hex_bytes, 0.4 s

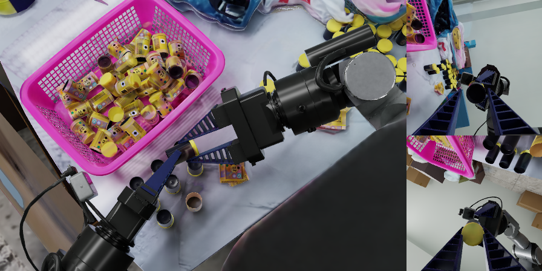R -24 683 216, -90 38 -23, 40 47 -79, 31. L -45 686 203, 54 -9 84, 8 -99 -15, 45. Camera 899, 0 94 33, 100 0 0

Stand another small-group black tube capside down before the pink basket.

800800800800800800D207F07FE8268038017FAD14
